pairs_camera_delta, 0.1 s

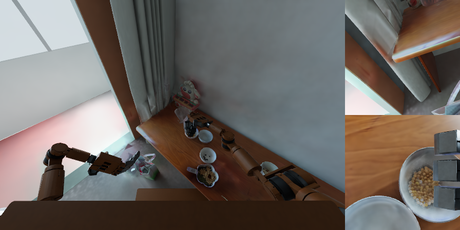R 134 147 911, -17 96 23, -30 17 -94, 56, tips -133 -48 135, -154 -111 130, -132 -140 126, -109 -167 119. L -397 261 804, -31 -49 81, 95 -23 23, 121, tips -131 38 143, -216 178 107, -191 209 105, -162 233 93. Base. Camera 880, 0 -68 -73

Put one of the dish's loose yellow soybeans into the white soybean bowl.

R: position x=+3 y=+2 z=-2 rotation rx=+0.1 ry=+0.3 rz=-0.3 grip=-1 thumb thumb_x=+0 thumb_y=+1 thumb_z=+1 index index_x=+0 index_y=+0 index_z=-1 middle middle_x=+0 middle_y=+0 middle_z=+0 ring ring_x=+0 ring_y=+0 ring_z=+0 | L: position x=+0 y=+0 z=+0 thumb thumb_x=+0 thumb_y=-1 thumb_z=+0 index index_x=+1 index_y=+0 index_z=+1 middle middle_x=+1 middle_y=-1 middle_z=+1 ring ring_x=+1 ring_y=-1 ring_z=+1 | base forward=+0 left=+0 turn_left=+0.0
